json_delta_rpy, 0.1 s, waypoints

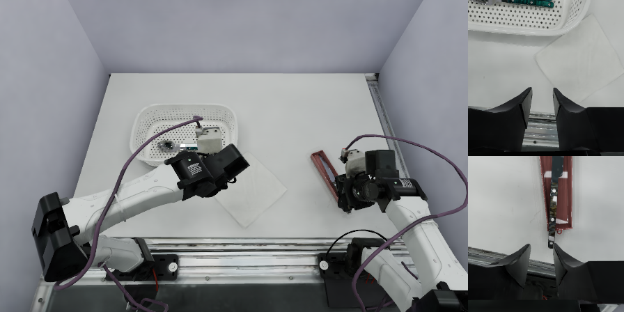R 172 -297 76, 40 12 -91, 25 -97 -1, 36. L 213 105 161, 63 6 -77, 10 -100 0, 34. Camera -114 43 856, 50 -1 -87, -1 -100 0

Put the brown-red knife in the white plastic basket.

{"right": {"position": {"x": 6.9, "y": -8.2, "z": 3.7}, "rotation": {"roll": -0.4, "pitch": -1.7, "yaw": -0.8}}, "left": {"position": {"x": 0.0, "y": 0.4, "z": 0.3}, "rotation": {"roll": 0.1, "pitch": -0.4, "yaw": 0.7}}}
